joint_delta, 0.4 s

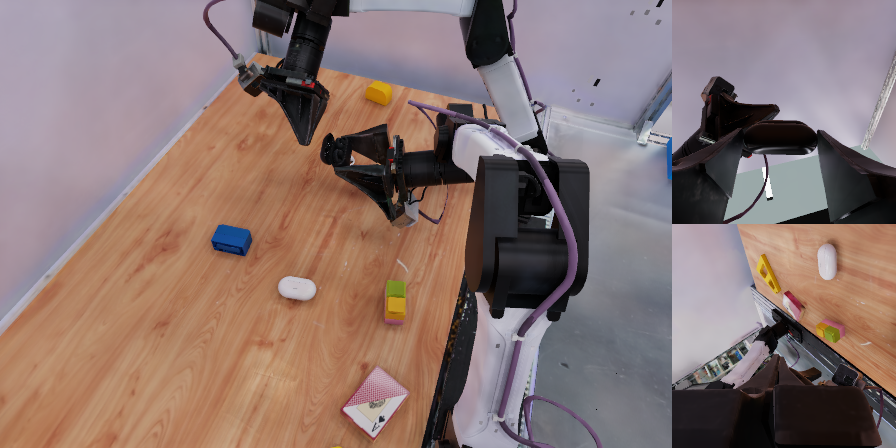R joints 18 123 123 -69 -49 34, 376 -36 233, -1 79 -62, -12 -61 -78, 0. L joints -71 118 89 -46 -76 108, 299 -36 212, 94 25 -25, -25 97 4, 68. Camera 128 441 700, 22 -57 -79, -93 -37 0

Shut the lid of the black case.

R496461399540472501500 L500500500500500500485
